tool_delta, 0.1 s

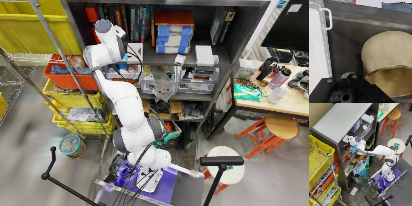R -241 698 818, -7 87 49, -99 0 -13, 66. Camera 1232, 0 84 54, 100 0 0

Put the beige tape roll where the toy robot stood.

R495498484500500500460
